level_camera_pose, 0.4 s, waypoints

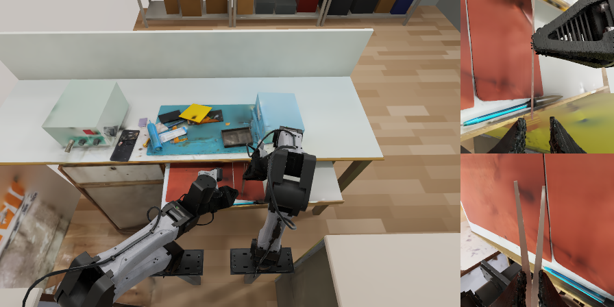R 60 797 401, -68 73 -9, 74 67 -10, 12. L 12 770 324, 65 58 49, 70 -71 -9, 20. Camera 877, 0 85 53, 100 0 0
R515699350432573491574567490012 L503692331565558549570429491020

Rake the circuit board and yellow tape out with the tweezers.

R513694350429570493570571490007 L504692331565557549570429490020
